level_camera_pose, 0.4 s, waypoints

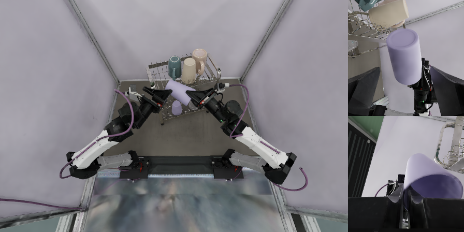R 53 486 391, -67 -27 69, -11 96 27, 5. L -53 500 383, 49 1 87, 30 -94 -16, 92. Camera 965, -3 87 49, 100 3 0
R513622348433473569489596527005 L487625346549501587530406484092

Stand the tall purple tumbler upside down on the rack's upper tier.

R513622348433474569490596527000 L492626357553500585521403487092
